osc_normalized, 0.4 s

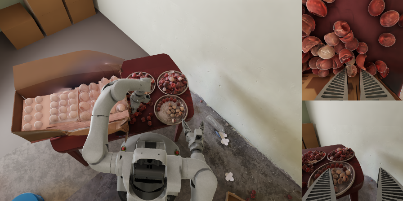R 360 -268 202, 94 -2 -35, -3 -100 0, 119. L 489 165 30, -10 26 -96, -96 -26 3, 30. Camera -152 -1 1328, 50 1 -87, 7 -100 2

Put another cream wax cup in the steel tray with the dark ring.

[0.000, 0.000, 0.000, 0.000, 0.000, 0.000, -0.99, 0.029, 0.002, 0.004, -0.002, 0.009, 0.005, 0.39]
